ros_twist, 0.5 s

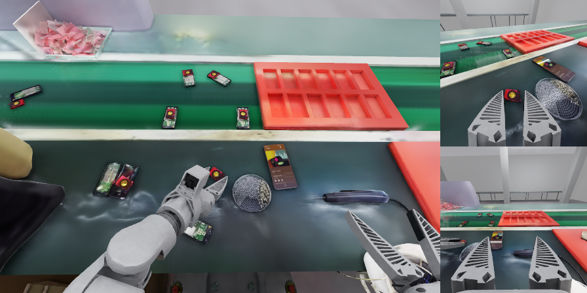R 332 -254 191, 92 2 -38, 1 -100 -1, 119. L 485 77 23, 66 -38 -65, -49 -87 1, 54. Camera 273 76 569, 50 -2 -86, -1 -100 2

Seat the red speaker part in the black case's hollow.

right_twist: {linear: {x: 0.000, y: 0.000, z: 0.000}, angular: {x: 0.00, y: 0.00, z: 0.00}}
right_gripper: {position: 0.119}
left_twist: {linear: {x: 0.010, y: -0.008, z: -0.011}, angular: {x: 0.00, y: 0.00, z: 0.00}}
left_gripper: {position: 0.054}
